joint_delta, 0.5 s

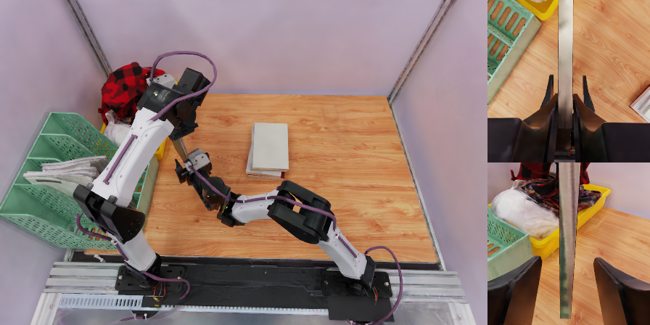R joints 66 131 79 62 31 -5, 335 218 158, 81 56 15, 56 -83 2, 55. L joints -27 98 115 -84 -36 -53, 339 218 287, 55 38 -75, 56 -83 -1, 11. Camera -168 13 939, 53 2 -85, 3 -100 -1

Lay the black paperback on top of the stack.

R503499500503507501501 L501495495498495498489
